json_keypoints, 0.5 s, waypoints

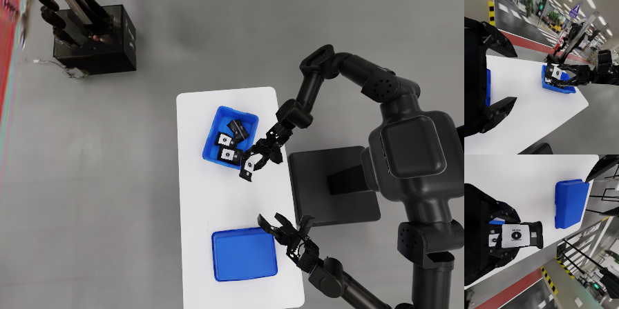R 472 -89 195, 60 43 -67, 80 -37 48, 64. L 420 132 244, 47 -65 -60, -78 2 -63, 101. Camera 559 103 1282, -2 -23 -97, -100 8 0
{"right": {"points": [399.8, -141.0, 276.0, 438.7, -73.9, 175.3, 505.7, -104.7, 215.7]}, "left": {"points": [364.0, 209.2, 316.0, 373.6, 133.1, 205.8, 467.3, 130.3, 282.0]}}

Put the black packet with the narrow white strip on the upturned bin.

{"right": {"points": [402.1, -95.9, 291.4, 439.3, -29.0, 193.7, 491.8, -37.8, 228.3]}, "left": {"points": [372.8, 175.6, 325.9, 379.1, 98.6, 216.1, 475.8, 98.2, 288.0]}}
